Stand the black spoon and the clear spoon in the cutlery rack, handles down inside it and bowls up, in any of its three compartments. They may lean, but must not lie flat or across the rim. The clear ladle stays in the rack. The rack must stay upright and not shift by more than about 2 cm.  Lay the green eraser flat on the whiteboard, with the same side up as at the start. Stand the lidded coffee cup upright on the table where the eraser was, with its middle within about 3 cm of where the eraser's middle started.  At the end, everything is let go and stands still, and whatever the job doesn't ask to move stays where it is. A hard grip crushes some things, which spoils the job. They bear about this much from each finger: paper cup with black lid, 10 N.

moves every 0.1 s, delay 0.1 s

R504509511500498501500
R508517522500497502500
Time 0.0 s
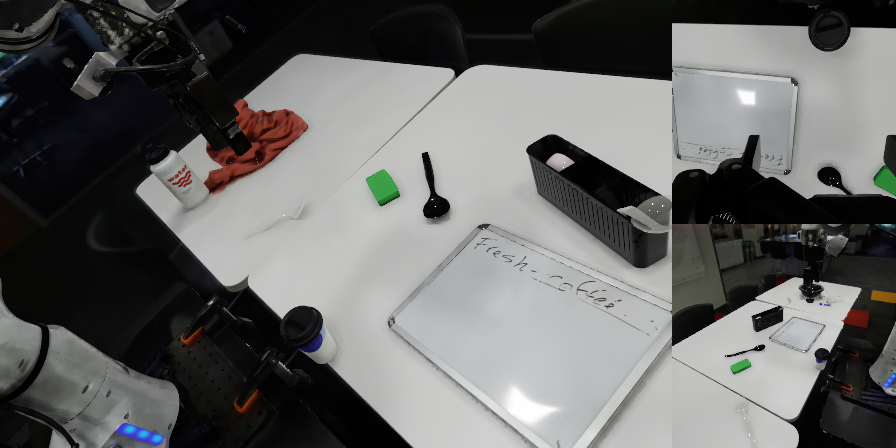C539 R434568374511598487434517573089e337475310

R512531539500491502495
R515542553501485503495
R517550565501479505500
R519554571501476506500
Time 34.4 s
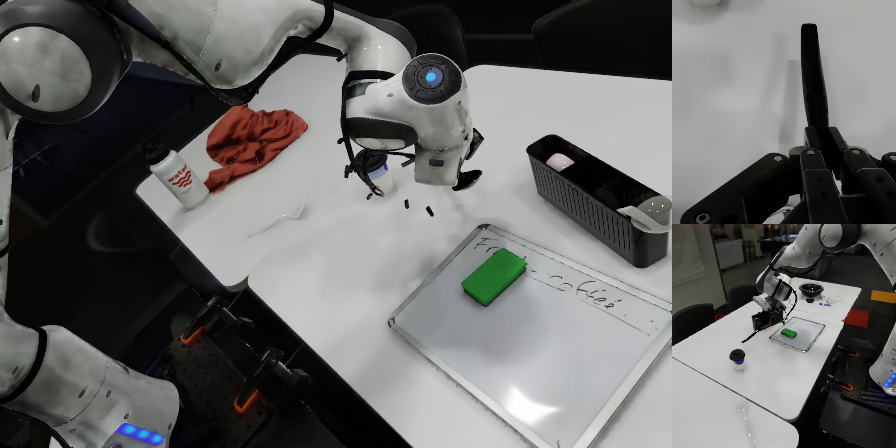C539 R499643426497587548592483536013e414514361

R558451478475475485490
R560451477474475485490
R562451478474475484490
R564453479474475483490
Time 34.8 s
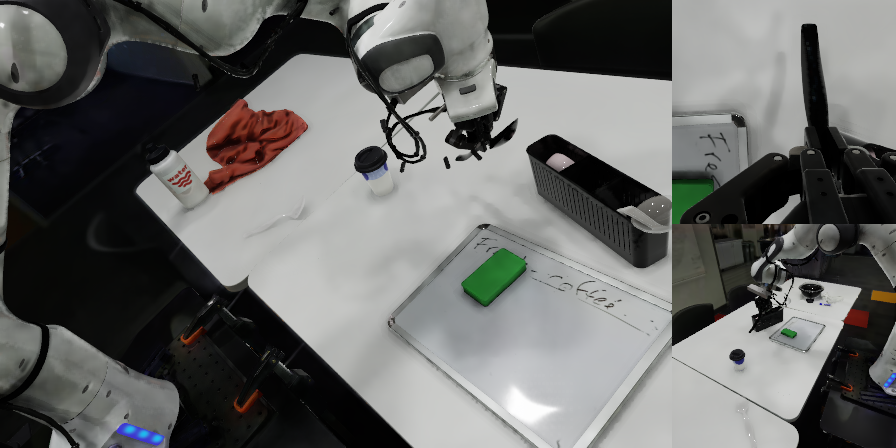C539 R515628417504597525576481562013e412514364

R564456481473475483490
R563459482472473482490
R563461483472472482490
R559466485471471482490
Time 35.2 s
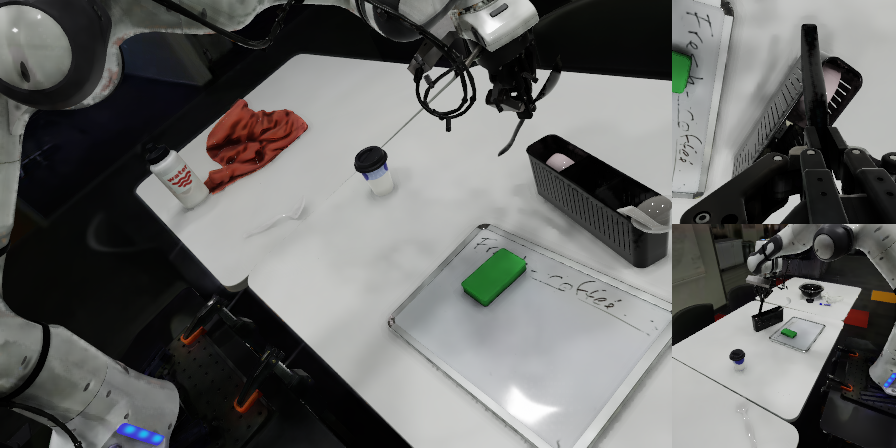C539 R533614408519598503556487581013e413517366

R555469486470470482490
R546477488472472483490
R540482492475474484490
R529494496481480488490
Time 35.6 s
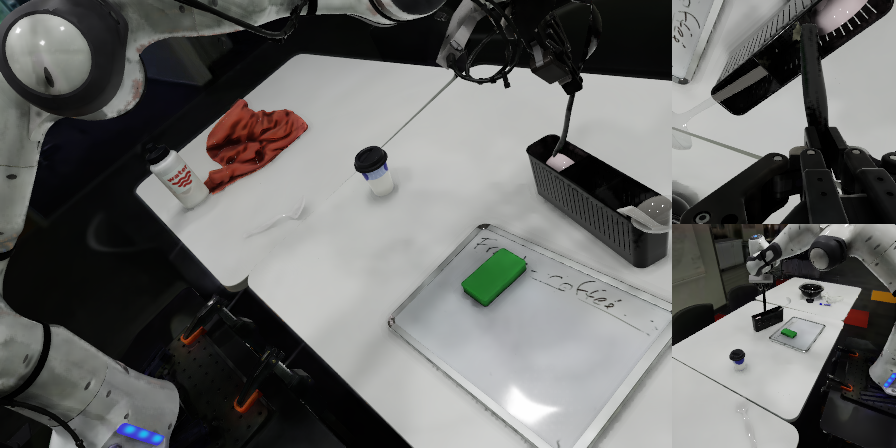C539 R548606401538591485532502595013e414523368

R521502498485485492490
R514502502490490495490
R509499504494493496490
R507494507496494497490
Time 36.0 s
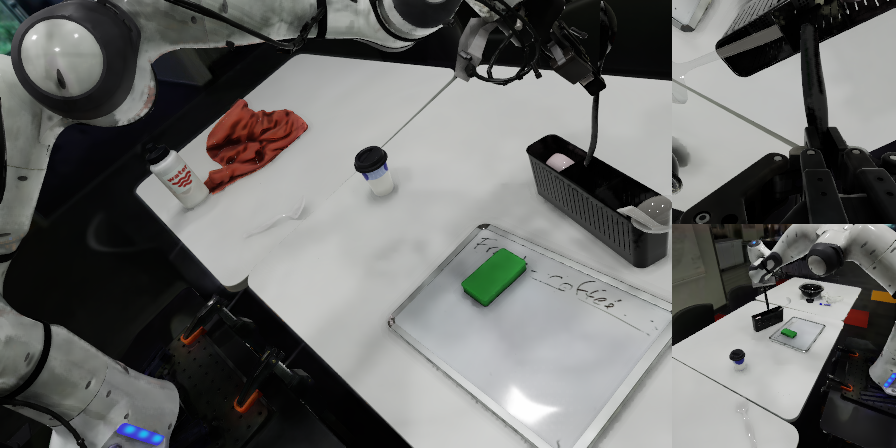C539 R553607398546586479522512597013e415526370

R505492508496495498490
R504491508496496498490
R503492508497496498490
R503494507497497499490
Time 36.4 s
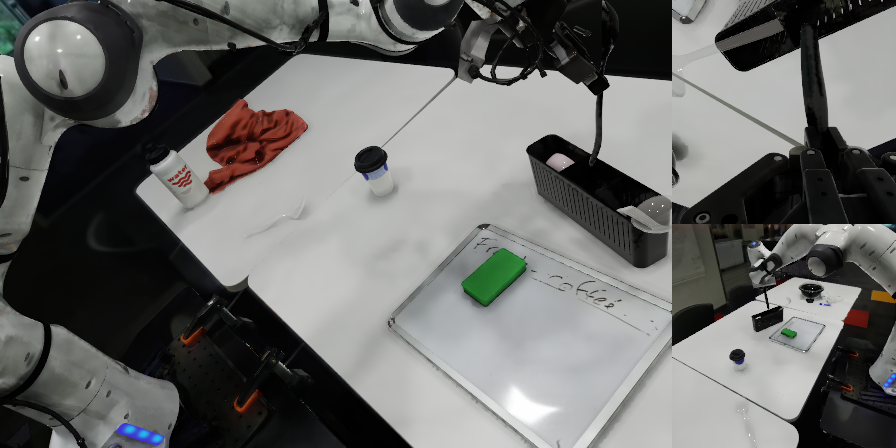C539 R554607398548585479520513597013e415526370

R502497505
R502499502
R501501499
R500501498
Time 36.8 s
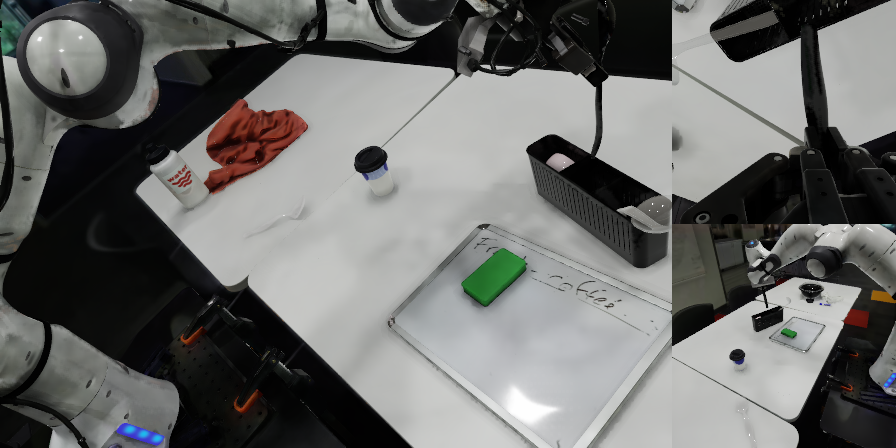C539 R555605401550584479517514597013e414527371

R499501498
hold
hold
hold
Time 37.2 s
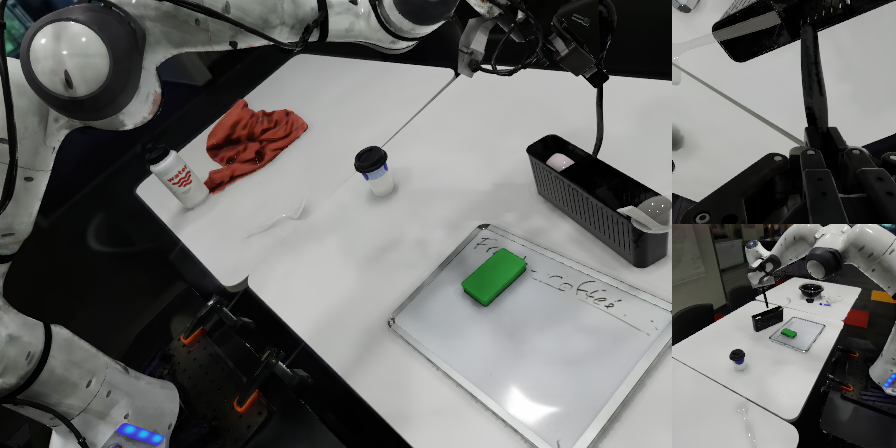C539 R555606400549584478517516597013e415528371

hold
hold
hold
hold
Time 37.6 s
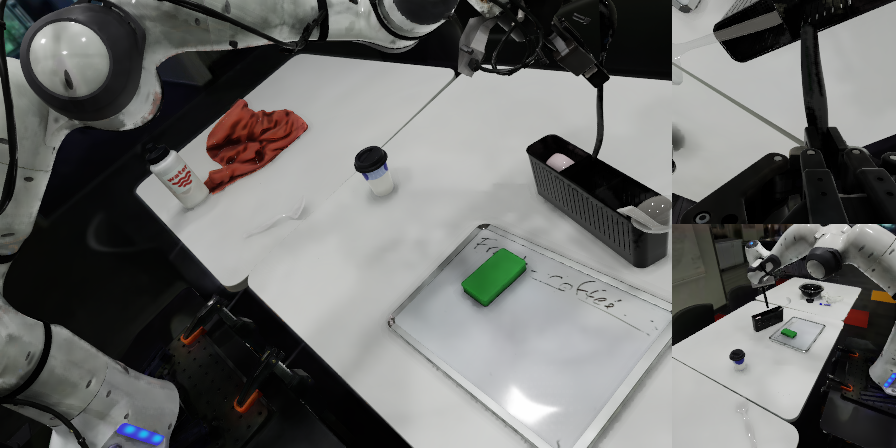C539 R555606400549584478517516597013e415528371

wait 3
R497506500501500499490
R495512500
R494521499502500498490
R493529498
R493538496502501498490
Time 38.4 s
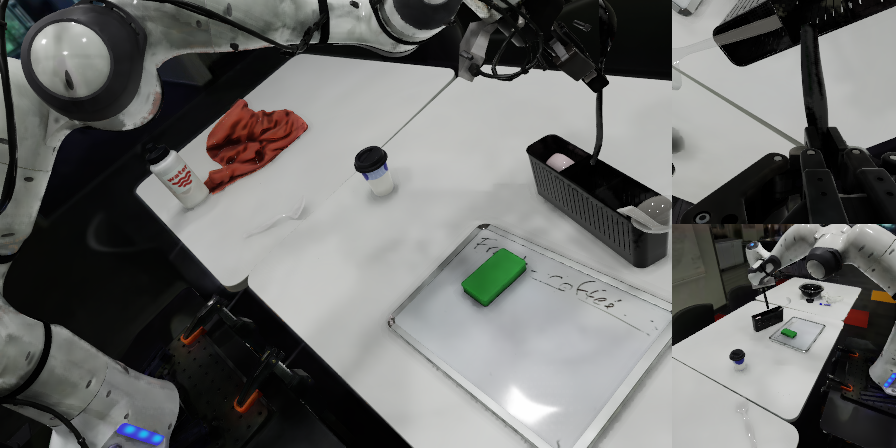C539 R554608399549584478517515597013e415528371

R494543495503501499490
R496546495503501499490
R498548494503501498490
R500544494503501498490
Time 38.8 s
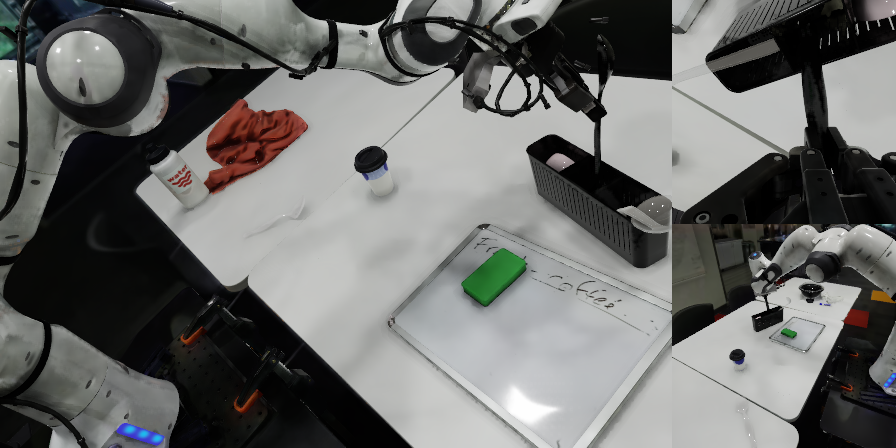C539 R553620398548585479517515597013e416531372

R501539495502502498490
R501530497502502498490
R502522500502501498490
R501510502502501498490
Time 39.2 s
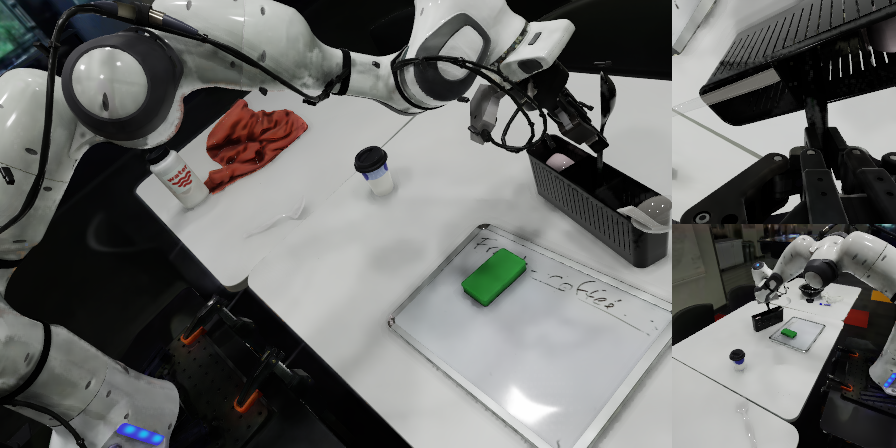C539 R552632395548585478517516597013e417536372

R500501501501500498490
R500498501502500498528
R501497501502500498528
R500497501501501498527
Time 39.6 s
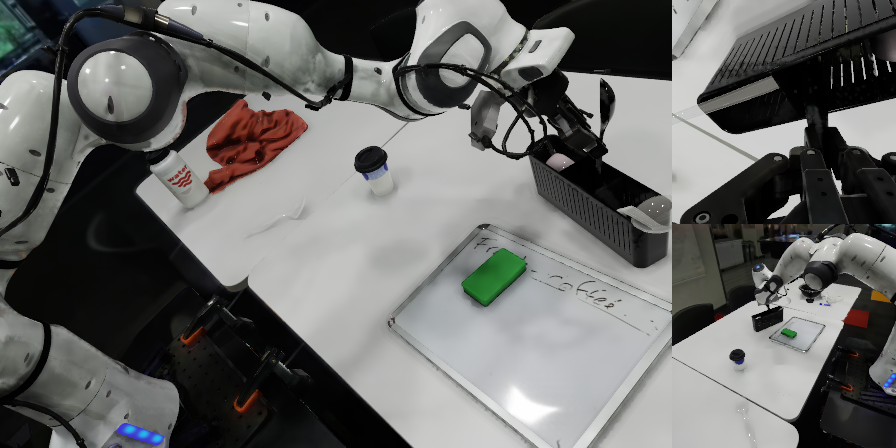C539 R552634395548585478517516597017e417538372

R500498501501501498519
R500498501501501498510
R500498501
R500498501
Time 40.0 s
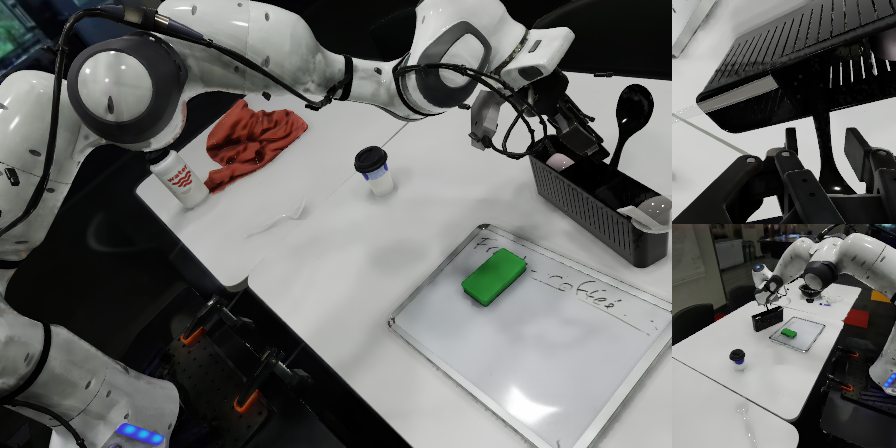C539 R552634396548585478517516597040e417538372

hold
R498499499
R498500498
R497500498
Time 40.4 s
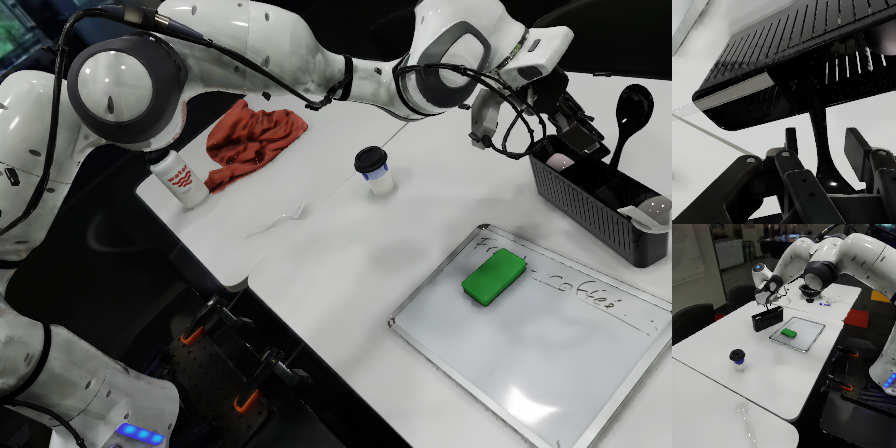C539 R552633396549585479518514597040e417538372

R498499497
R498499498
R499498499
R499498499
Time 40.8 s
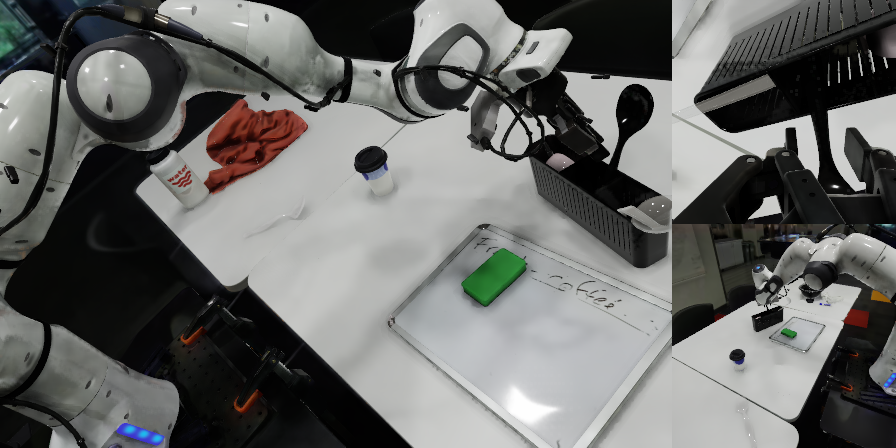C539 R552634396549584478518515597040e417537372

hold
hold
hold
hold
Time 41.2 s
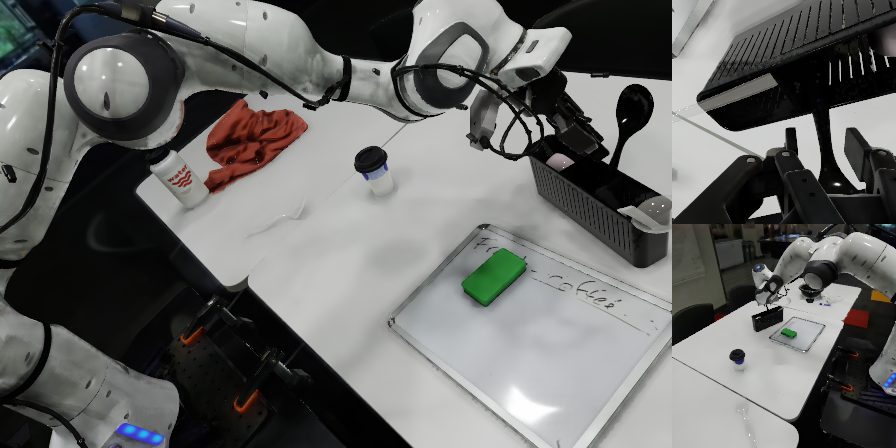C539 R552633395549584478518515597040e416536373

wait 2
R489492502500500499500
R478483502500500498500
R465475505500500500500
R454470507501500503500
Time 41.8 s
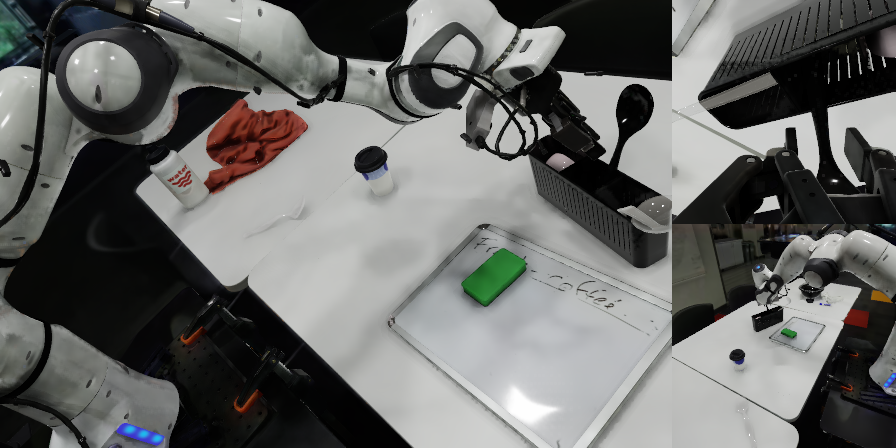C539 R550631396551583478518515597040e414533374

R441475515502499508518
R432481520503498513518
R421491527504497518516
R413499533504496522507
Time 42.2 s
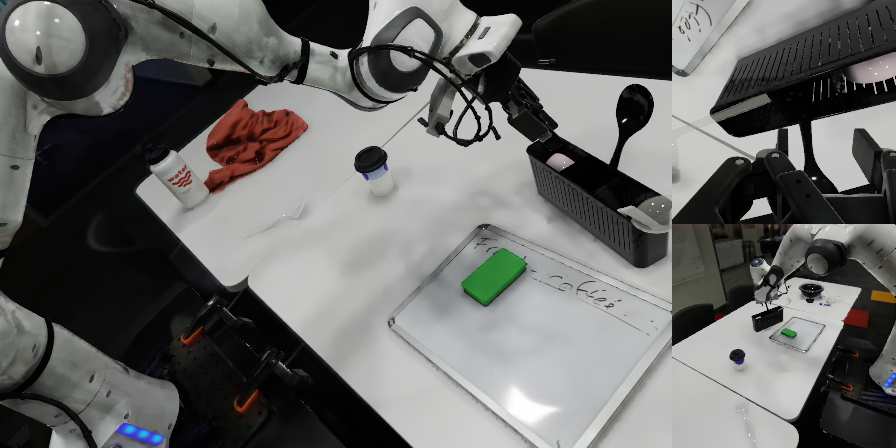C539 R535625402546586480516514598055e406520377

R410503537504495523500
R410505539504495522500
R411506540504495521500
R413508540504496520500
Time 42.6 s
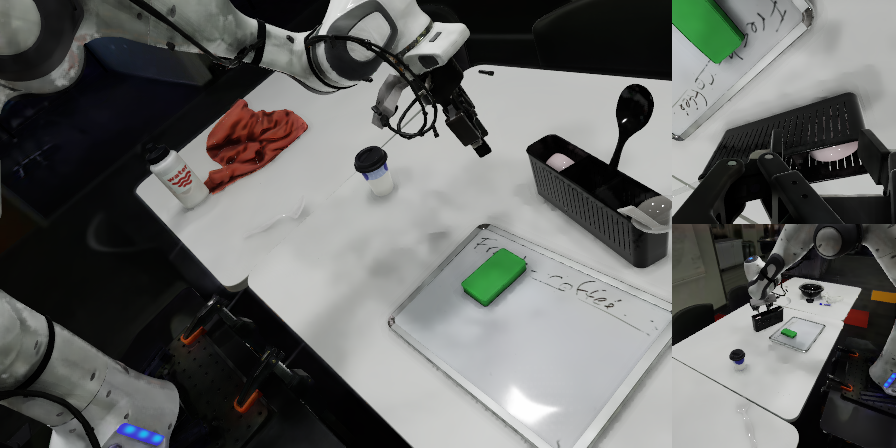C539 R506627415527595483510514598058e398509376

R414509541504496519500
R416509541504496518500
R418510542504497518500
R420510543504498518500
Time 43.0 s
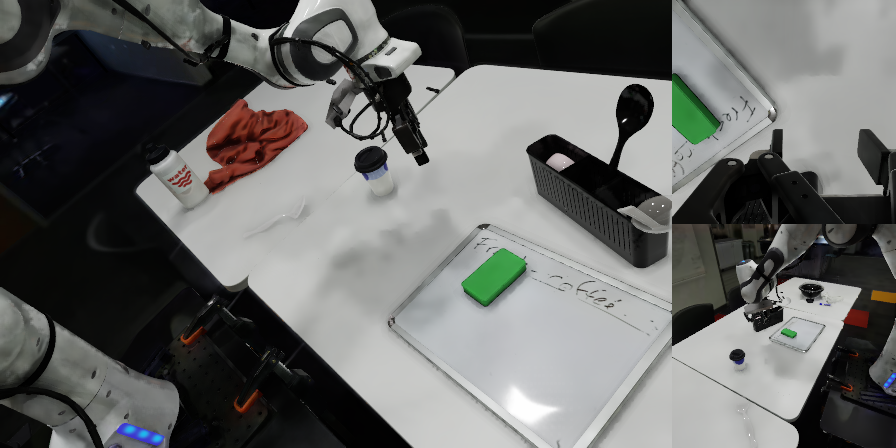C539 R483630426513598486503514599058e393505376

R422511544504498518500
R423512545503498517500
R424513545503498517500
R424514546503499517500
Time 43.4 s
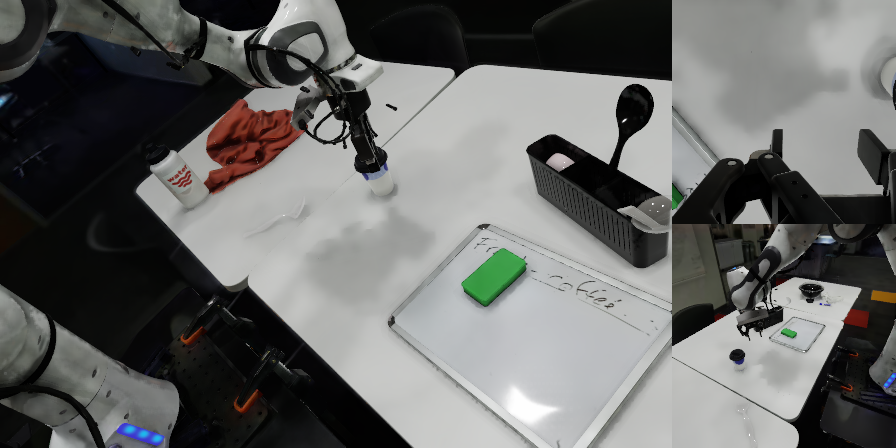C539 R458635439498599488497512599058e389504378

R425515547503499518500
R426517547503499518500
R427519547503499518500
R428520549503499519500
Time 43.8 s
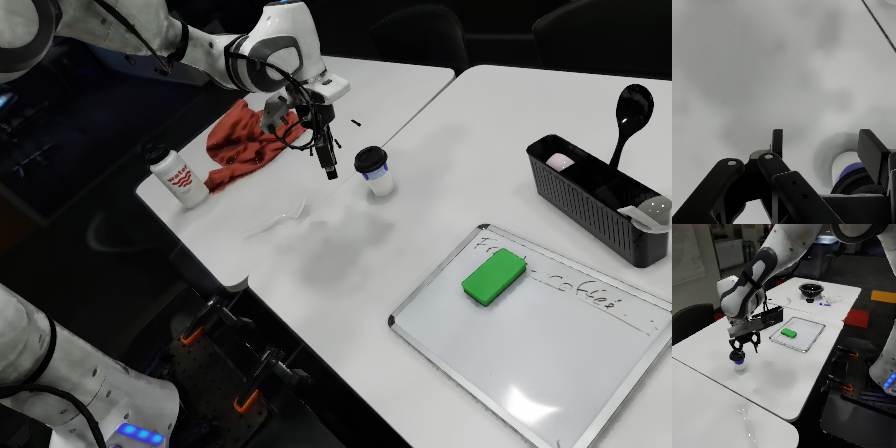C539 R432639451482598489491509599058e386505381

R429521550504499520500
R429523551504499522500
R436525548504499521500
R442527545504498520500
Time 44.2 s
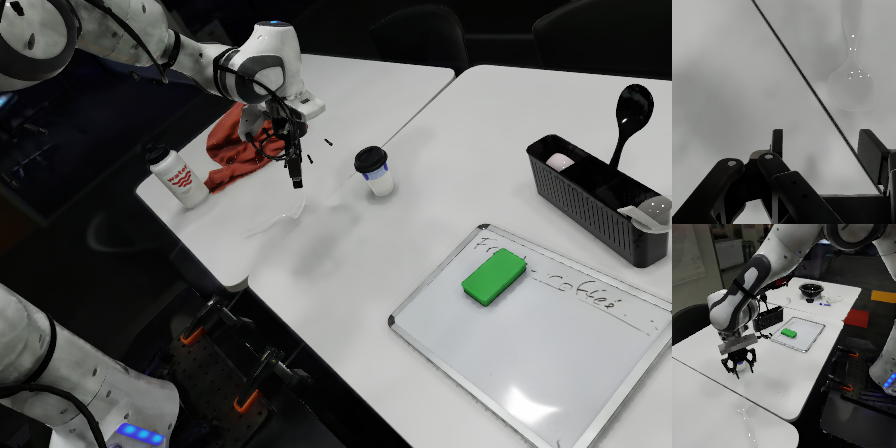C539 R407644461466593489486506599058e385509385

R459526536504499516500
R472525528504500512500
R488517521504501509500
R499509518504501506500
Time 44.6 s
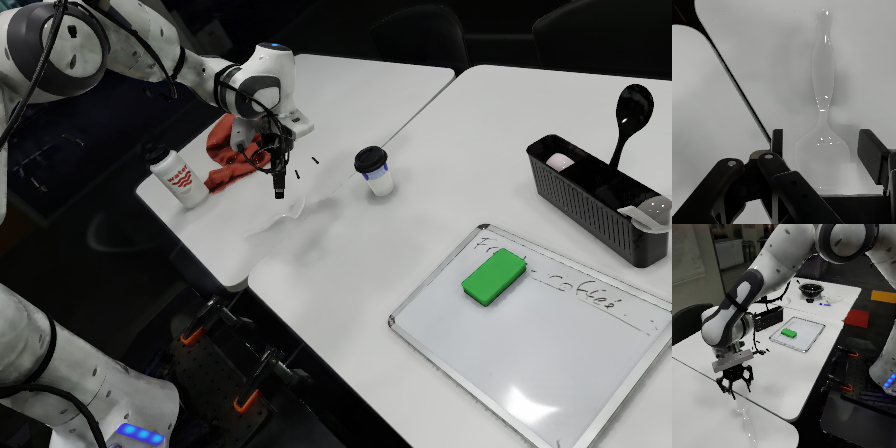C539 R392651467456589489483504599058e386516389

R505503517504501505500
R506500517504502504500
R506500516504502505500
R505501514503502505500
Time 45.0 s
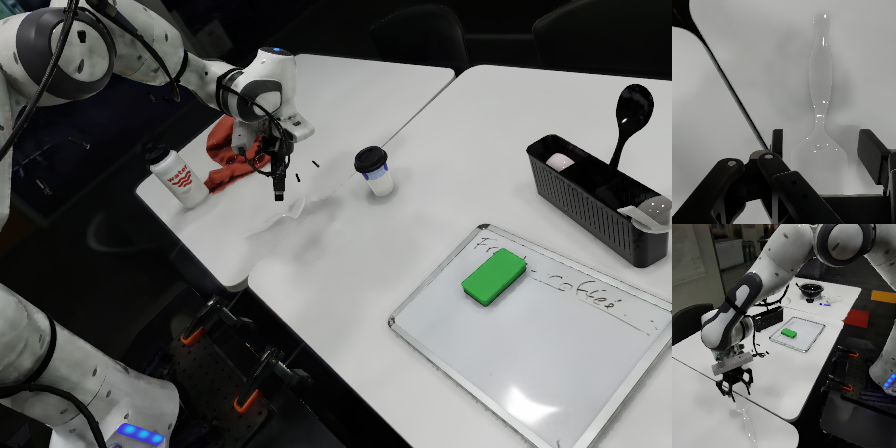C539 R391653469455588489483503599058e386518390

R506501512503501504500
R506501510502501503500
R504500507
R501499505
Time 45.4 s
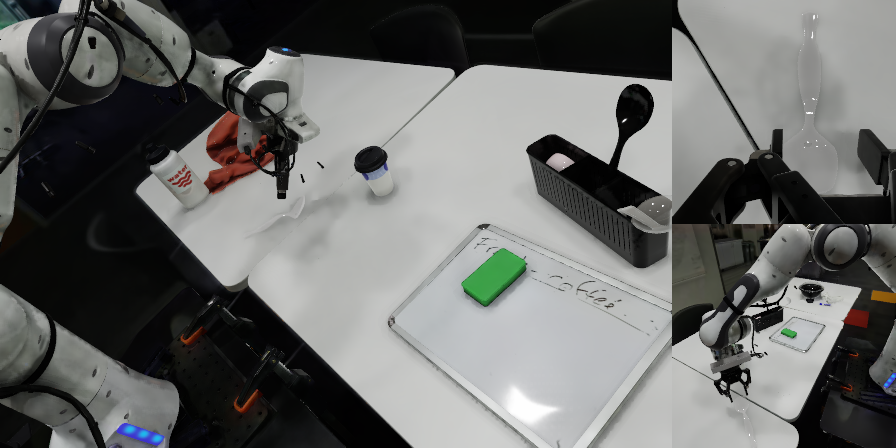C539 R392653471451587492485501599058e387520391

R499498502
R498498501
R498498499
R499499498
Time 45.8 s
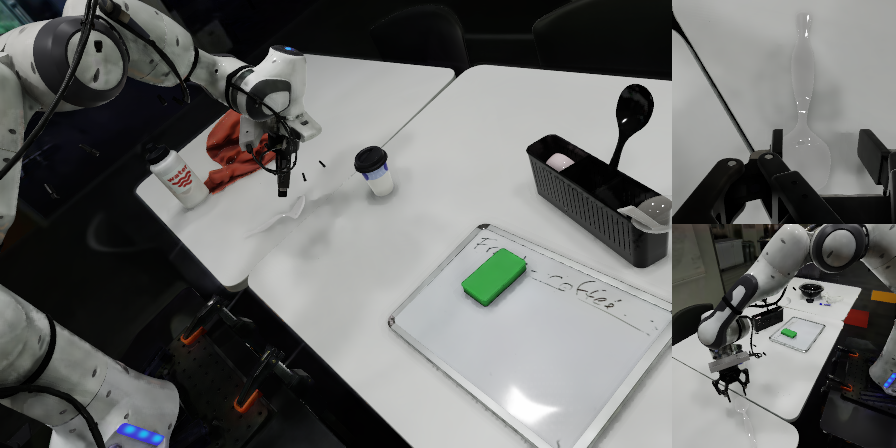C539 R392653472451587493485500599058e388522391

R500499497
R500499497
R500499497
R500499497
R500499497
R500499497
R494513496500502499482
R488526494500504499482
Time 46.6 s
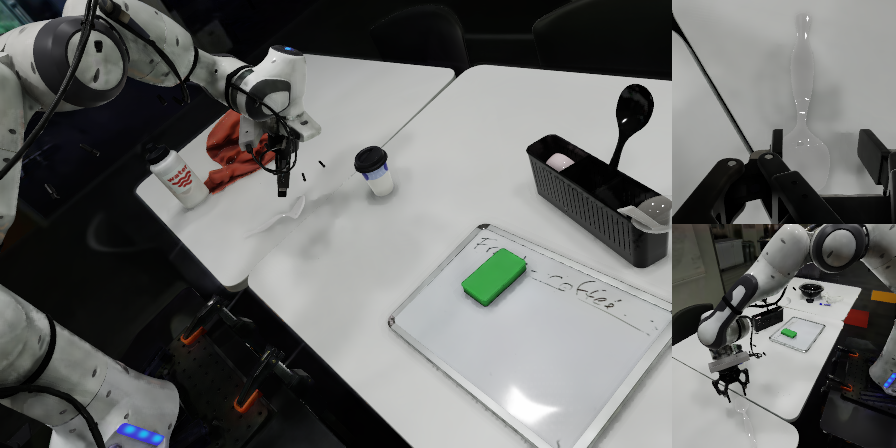C539 R392653472450586492485500599057e388522391

R480542494500505499484
R474555496501505499494
R475552499501503499500
R480544501
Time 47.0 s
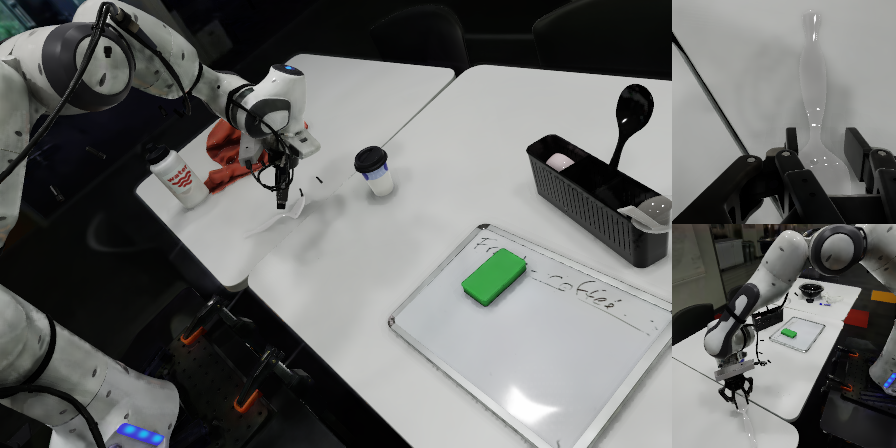C539 R387663469450586493488501599040e388524392

R489527504
R496514507
R500505509502501498500
R502503509502501498500
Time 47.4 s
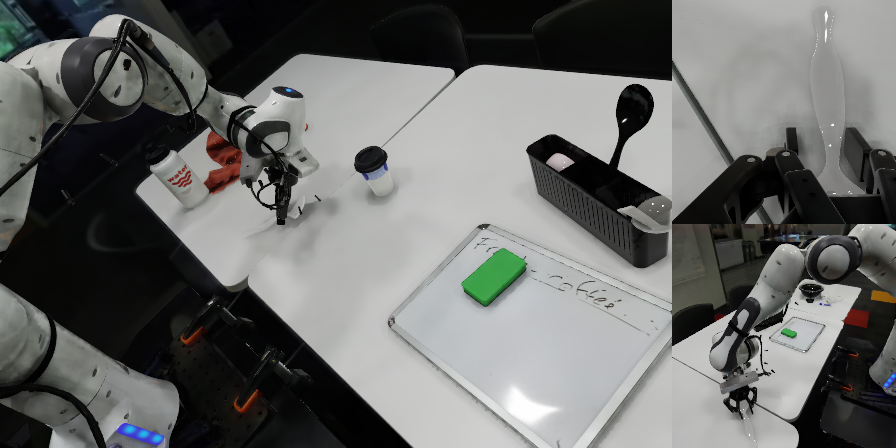C539 R382671467449586492488502599040e387529394

R502503509502501498500
R502503509
R501502508
R500503505
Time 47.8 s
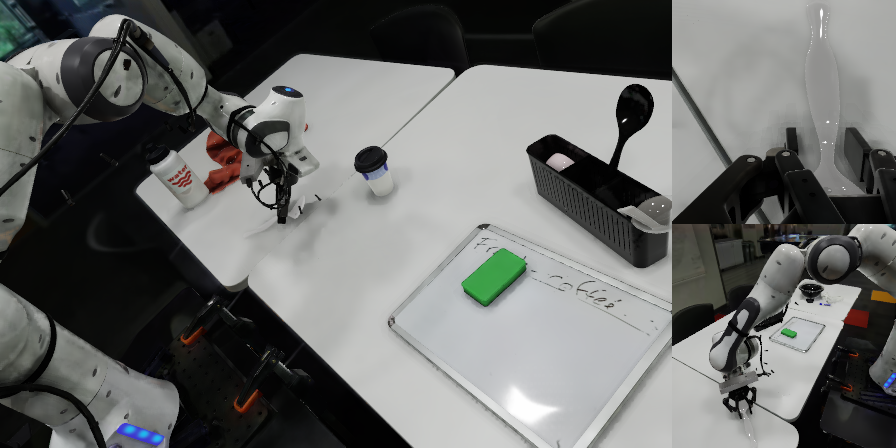C539 R383671469450587494489501599040e387529394

R500503503
R500503501
R501503500
R502502500
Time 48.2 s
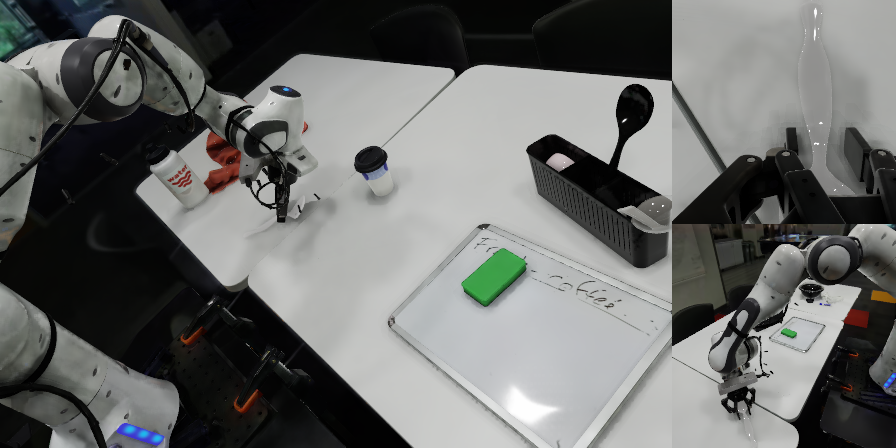C539 R382671470451587495489500599040e387529395

R502502500
hold
hold
hold
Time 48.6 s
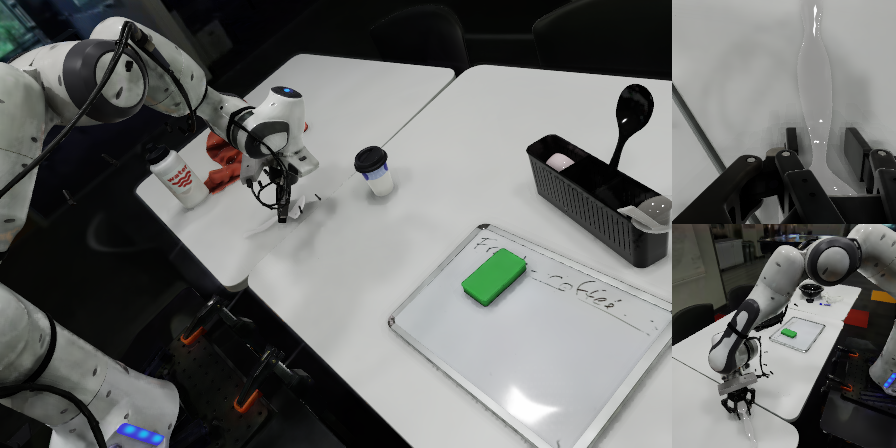C539 R383672470451587495489500599040e387530395

hold
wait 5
R499499499500500500460
R499499499500500500460
R499499499500500500462
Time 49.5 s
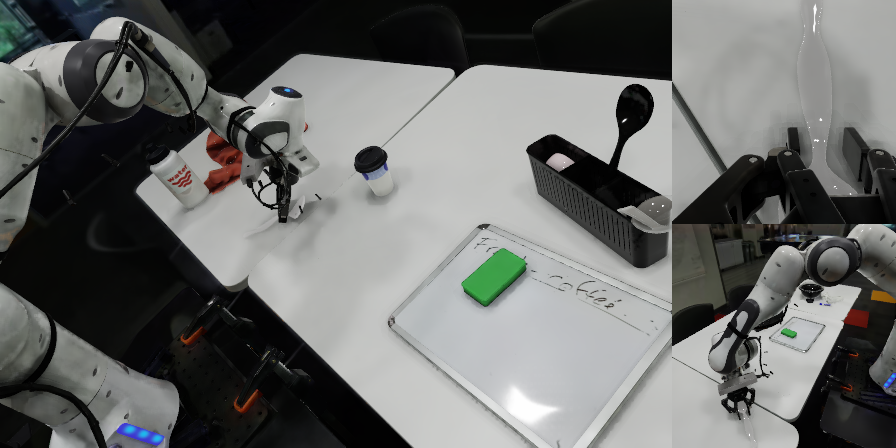C539 R383672470451587495489500599033e387530395

R500499499500500500472
R500499499500500500482
R500499499500500500485
R500499499500500500485
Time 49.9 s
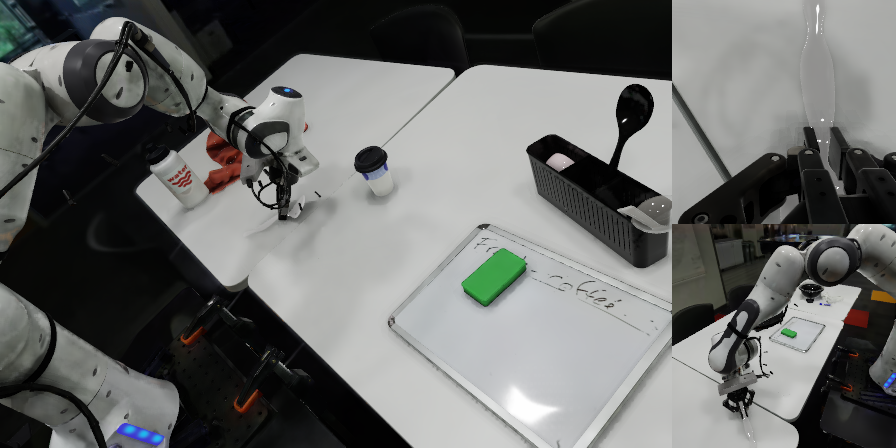C539 R383672470451587495489500599015e387529395

R500499499500500500485
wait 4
R500487496499500499490
R500474493498500498490
R506465491498501496490
R511459488498501494490
R528456479496504489490
R544455471494506484490
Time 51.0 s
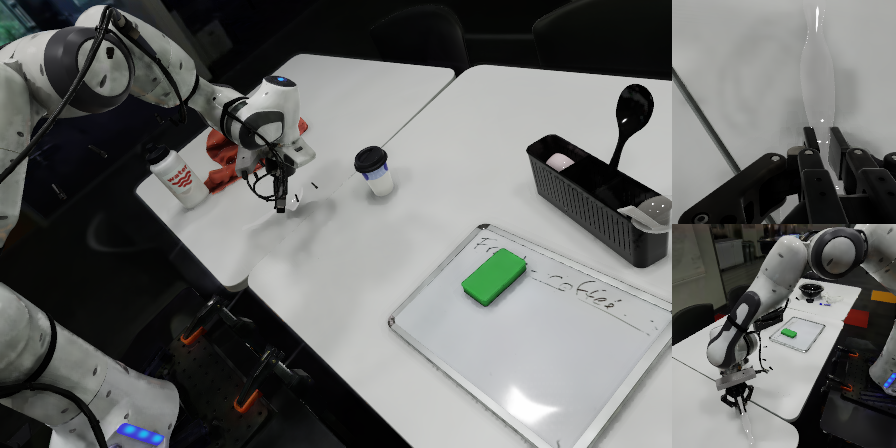C539 R386663470455589496492501600015e385522392

R559456462492508480490
R568457457492510477490
R571460455492510477490
R572462455493509478490
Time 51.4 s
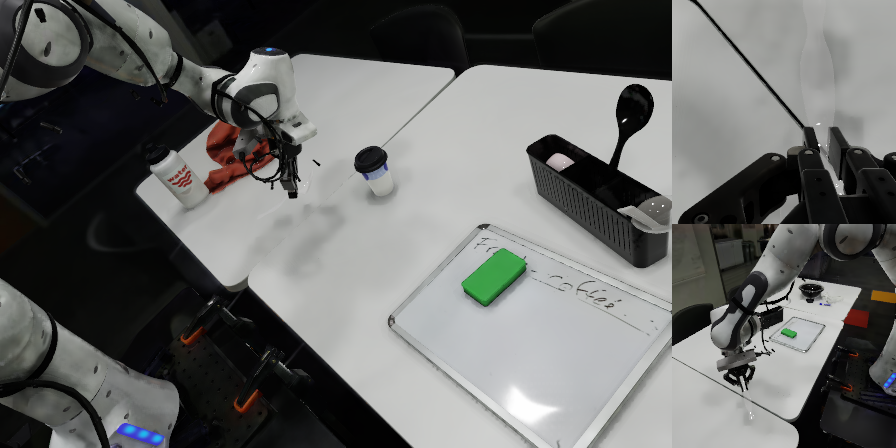C539 R404652463470595493501507600015e382512388

R572465456493508480490
R573467458493508481490
R574469460493508482490
R575471461493507482490
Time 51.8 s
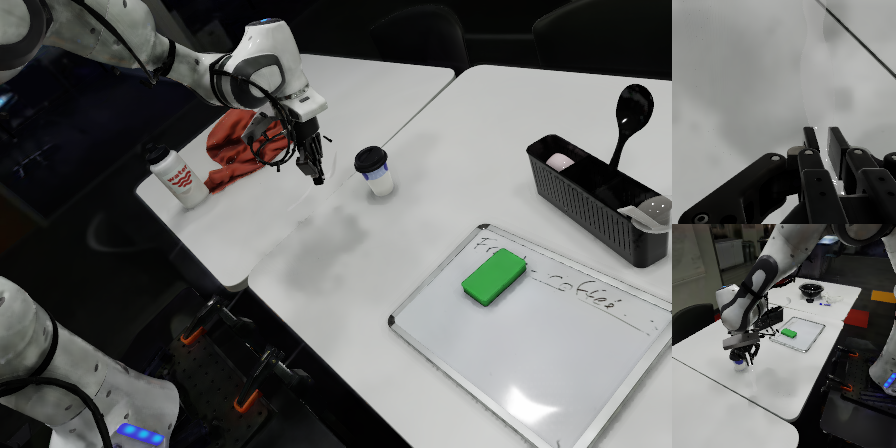C539 R431640450490599488514513598015e380503383

R575473462493506483490
R575474463493506483490
R576474465493506483490
R578474467493506483490
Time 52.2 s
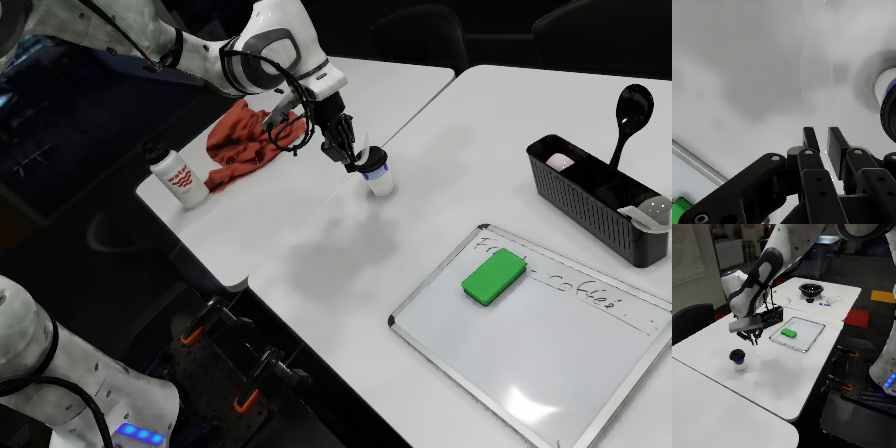C539 R455632438505598482525516596015e381501380

R580474469493506483490
R581475469493506483490
R582477469493505483490
R584479469493505483490
